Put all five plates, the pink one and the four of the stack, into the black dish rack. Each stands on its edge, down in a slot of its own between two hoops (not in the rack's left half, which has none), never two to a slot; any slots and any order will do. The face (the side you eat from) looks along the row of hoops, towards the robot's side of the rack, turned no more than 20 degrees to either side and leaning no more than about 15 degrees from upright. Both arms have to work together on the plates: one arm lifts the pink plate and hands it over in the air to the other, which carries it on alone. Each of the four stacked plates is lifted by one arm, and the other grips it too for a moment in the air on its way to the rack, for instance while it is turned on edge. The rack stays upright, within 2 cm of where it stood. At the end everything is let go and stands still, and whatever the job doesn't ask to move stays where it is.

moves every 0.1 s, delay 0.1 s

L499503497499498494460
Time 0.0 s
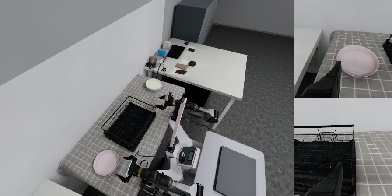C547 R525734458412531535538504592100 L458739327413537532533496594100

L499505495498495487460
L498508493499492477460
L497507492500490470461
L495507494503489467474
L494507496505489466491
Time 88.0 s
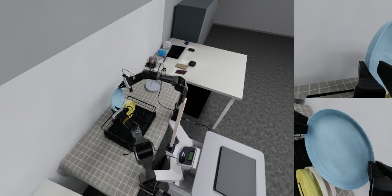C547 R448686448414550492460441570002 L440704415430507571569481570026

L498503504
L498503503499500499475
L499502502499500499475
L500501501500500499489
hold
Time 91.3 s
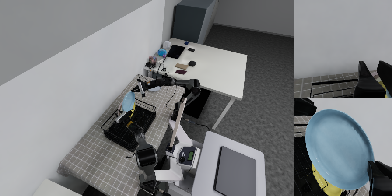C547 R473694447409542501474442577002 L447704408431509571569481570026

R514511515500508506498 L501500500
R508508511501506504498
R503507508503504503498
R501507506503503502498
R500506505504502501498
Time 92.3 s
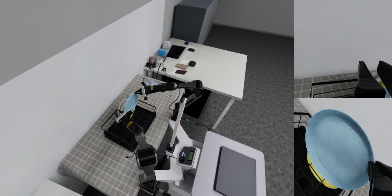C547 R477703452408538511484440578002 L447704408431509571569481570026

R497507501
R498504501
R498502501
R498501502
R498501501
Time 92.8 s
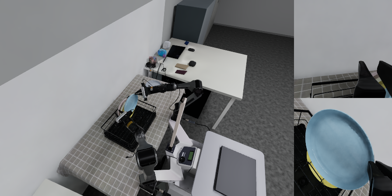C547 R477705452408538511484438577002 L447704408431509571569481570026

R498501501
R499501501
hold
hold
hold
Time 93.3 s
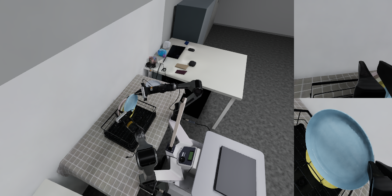C547 R477705452408538512484438577002 L447704408431509571569481570026

R500504500502499499498
R499508500504498497498
R500511499504498497498
R500513499503499498498
R501513499502500499498
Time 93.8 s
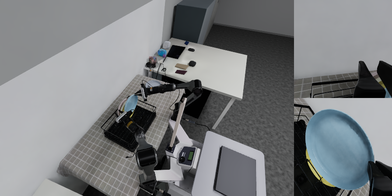C547 R477708452409539512482436574002 L447704408431509571569481570026

R500513499502500499498
R500516498502500498498
R500516498502500498498
R500512499
R500506499
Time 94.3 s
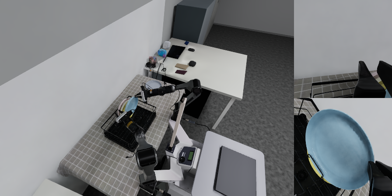C547 R477713451409540513480433572002 L447704408431509571569481570026

R500502500
hold
hold
hold
R499512499501500499498
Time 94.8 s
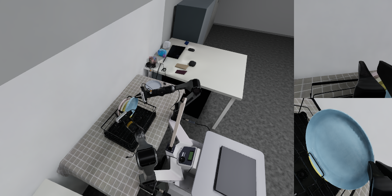C547 R477714451409540513480433571002 L447704408431509571569481570026

R497522498503501498498
R496532497505501497498
R496536497507500496498
R497532498506501497498
R498526499505500498498
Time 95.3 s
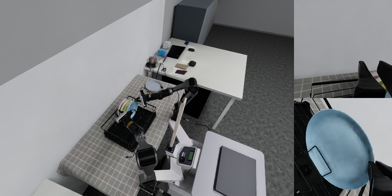C547 R476725450411543516478430568002 L447704408431509571569481570026

R498517499504500499498
R499510499503500500498
R499504499
R499501499
hold
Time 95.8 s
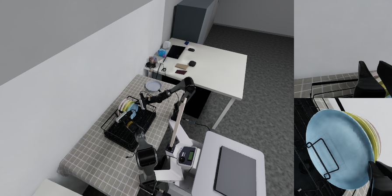C547 R475732450412544518477428565002 L447704408431509571569481570026

hold
hold
hold
R500500500501499499516
R500500500501500500516
R500500500501500500511
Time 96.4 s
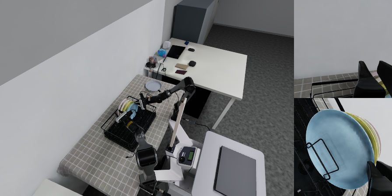C547 R475732450412544518477427564011 L447704408431509571569481570026

hold
R501502499
R501502499
R501502499
R508499499498499499500
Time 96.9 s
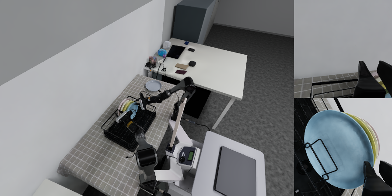C547 R475731450412543519478426564017 L447704408431509571569481570026

R514496498497499500500
R517495498496499500500
R515496498497500501500
R510498499
R506500500
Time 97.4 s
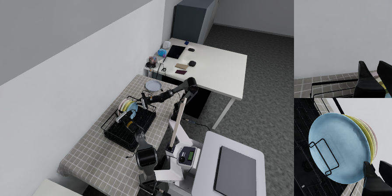C547 R479730449411543517478428566017 L447704408431509571569481570026

R504500500
R503500500
R503500500
R503500500
R502501500
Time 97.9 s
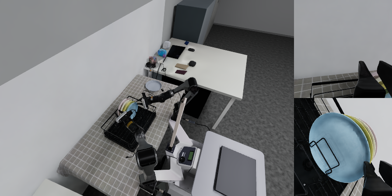C547 R480729449411543517478428566017 L447704408431509571569481570026

hold
hold
hold
hold
hold
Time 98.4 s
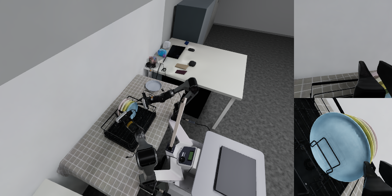C547 R480730449411543517478429567017 L447704408431509571569481570026

R500492512496505501500
R500486524490510502500
R500477543482518503500
R500471556475524505500
R502480564472527503500
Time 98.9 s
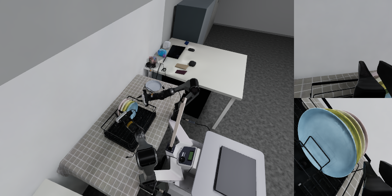C547 R481726459414545524489438577017 L447704408431509571569481570026

R505491566471528501500
R508506566470528499500
R511516565468528497500
R515522564468528497500
R519524563468528498500
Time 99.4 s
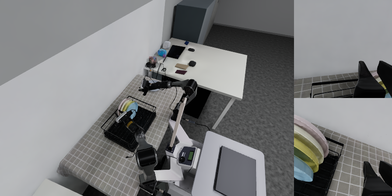C547 R484724488427558537526473593017 L447704408431509571569481570026

R525526562470527498500
R529527560470527499500
R533527557470528501500
R537526554470529503500
R542525550470529505500
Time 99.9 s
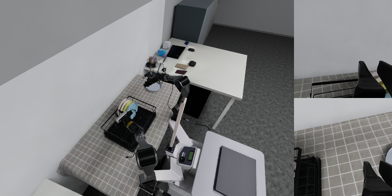C547 R496734514445576536562508578017 L447704408431509571569481570026

R545525548470529506500
R549524543471529507500
R552523540471530508500
R555522535472530509500
R558521532472530510500
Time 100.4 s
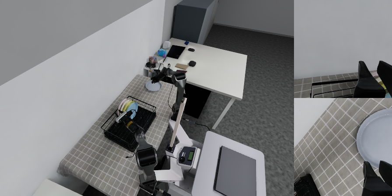C547 R518744535454585525586537534017 L447704408431509571569481570026

R559524527474529510500
R559527523474528509500
R543531515480521504500
R527533508485514500500
R512530503492506496500
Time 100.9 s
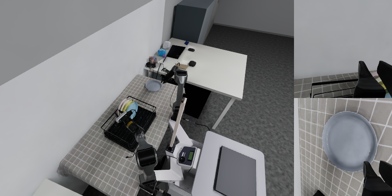C547 R543755546455588515586547483017 L447704408431509571569481570026

R503526501496501495500
R499519502498499496500
R498514502500499497500
R497510502
R498506502
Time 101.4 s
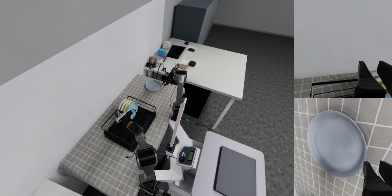C547 R546762546459591511588542477017 L447704408431509571569481570026

R497506501
R497506500
R497506500
R498505500
R499503500
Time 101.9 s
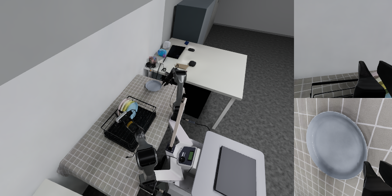C547 R545763546460591511588542477017 L447704408431509571569481570026

hold
hold
hold
R494512501
R488523503
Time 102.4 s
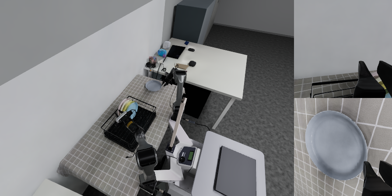C547 R545764546460591511588541478017 L447704408431509571569481570026

R489522503
R491515502
R495506502
R496503502
R497501502
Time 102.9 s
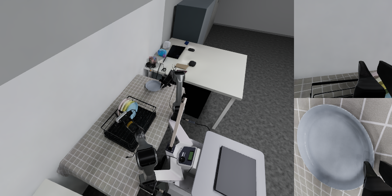C547 R542772546461592510589540479017 L447704408431509571569481570026

R498501502
hold
R499499501
R499498501
R498498501
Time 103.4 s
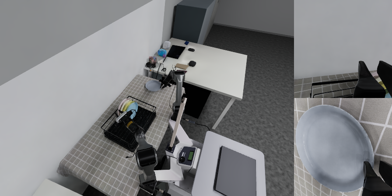C547 R542772546461591510589540479017 L447704408431509571569481570026

R499498501
hold
hold
hold
R500499500500499500482
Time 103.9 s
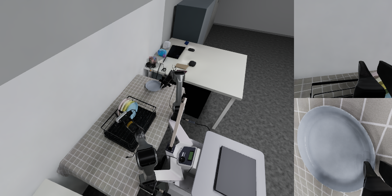C547 R541772546460591511588541478017 L447704408431509571569481570026

R500499500500499500482
R500499500500500500495
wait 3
R499491501500500502498
R499483501500500505498
R498466502502500509498
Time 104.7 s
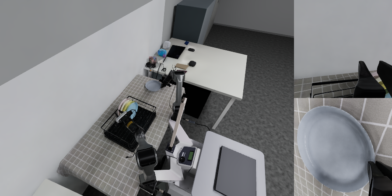C547 R541772546460591510588541478003 L447704408431509571569481570026

R499449504504501513498
R499443505506501514498
R499445504506500513498
R499463503505499509498
R499478502503499505498
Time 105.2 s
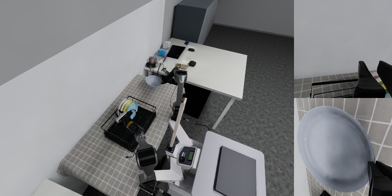C547 R541757547447584513581555479003 L447704408431509571569481570026

R499487502502500502498
R499490502
R500490502
R500490502
R500491502
